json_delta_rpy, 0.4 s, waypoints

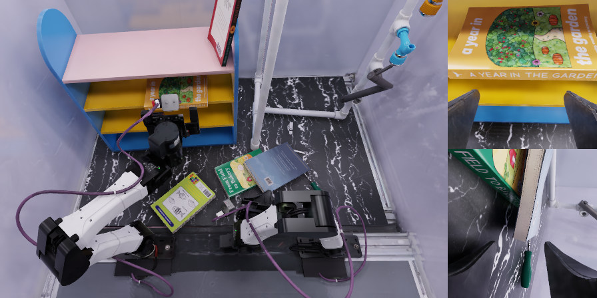R 158 -102 45, 96 -12 -27, 25 -18 95, 55. L 334 184 300, 99 8 -8, 8 -100 -2, 97. Camera -181 18 963, 51 2 -86, 0 -100 -3

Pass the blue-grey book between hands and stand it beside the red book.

{"right": {"position": {"x": 24.0, "y": -6.1, "z": 0.0}, "rotation": {"roll": -0.1, "pitch": -0.2, "yaw": 0.4}}, "left": {"position": {"x": 26.0, "y": -0.1, "z": 0.0}, "rotation": {"roll": -0.2, "pitch": 0.1, "yaw": -1.3}, "grip": 0.99}}
